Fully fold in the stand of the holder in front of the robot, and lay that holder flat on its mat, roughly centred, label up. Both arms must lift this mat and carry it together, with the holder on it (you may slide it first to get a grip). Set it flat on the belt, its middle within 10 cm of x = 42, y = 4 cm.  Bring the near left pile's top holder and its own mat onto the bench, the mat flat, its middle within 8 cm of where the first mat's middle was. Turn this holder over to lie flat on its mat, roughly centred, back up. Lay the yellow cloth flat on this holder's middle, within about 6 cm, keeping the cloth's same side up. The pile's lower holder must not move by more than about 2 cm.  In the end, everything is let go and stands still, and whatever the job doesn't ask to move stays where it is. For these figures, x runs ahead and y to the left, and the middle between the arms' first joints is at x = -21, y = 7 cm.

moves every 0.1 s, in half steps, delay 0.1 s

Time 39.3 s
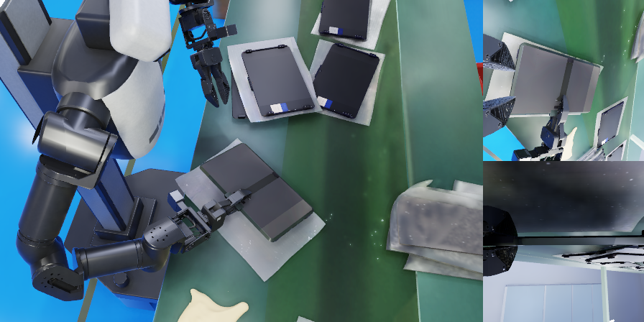C558 R510794405574524563519403515008e393737335 L489758462530567432441457432034e405716544

R498468500509500495494 L494504497498498502500
R496470502509500495494 L494504497496498502500e486488500
R496470500509500495494 L494504497e486486502
R496470500510500497494 L492506497496498502500
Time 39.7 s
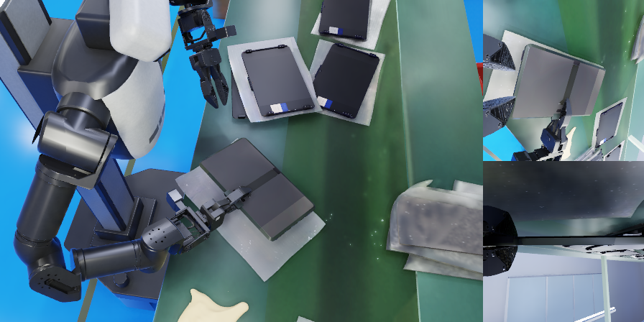C558 R510788405575517564515402509008e392736334 L488759461530566431442456432034e403715544

R496468500509502495494 L492504497
R498480502506500497494 L496504497498498502500
R498482500510500501494 L496504497498496504500
R498474500515500504494 L494504497497496504500
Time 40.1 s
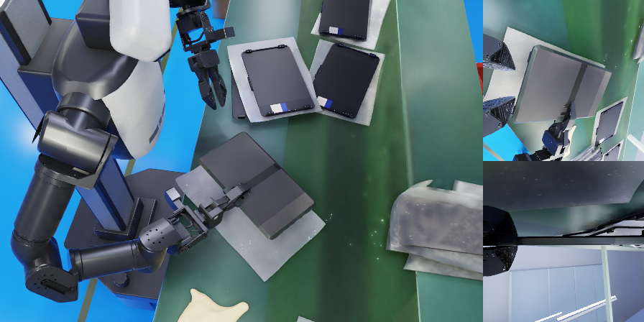C558 R510783405576512564514401503008e390735333 L486760460530566431443454432034e401715543

R498470498515502506494 L494506497496496502500
R496470500515502506494 L492508497496496502500
R494476503513500505494 L491504495496496502500
R494476503513500505494 L491504495497496504500
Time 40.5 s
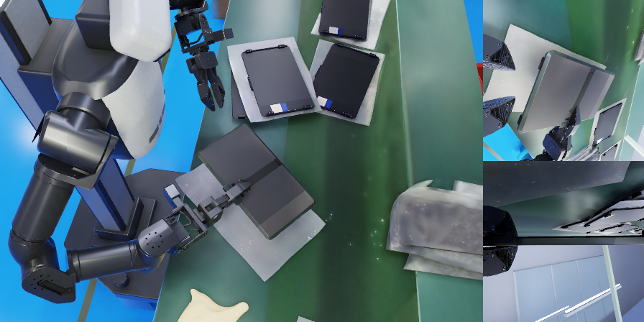C558 R509777404576508564518402492008e389734333 L485761460531565430446451432034e399715542

R496474500515500506494 L491506493495496505500e488492497
R496470500517500508494 L491508495495496505500
R496470500517500508494 L488510497497496504500
R496480502513500505494 L494506497
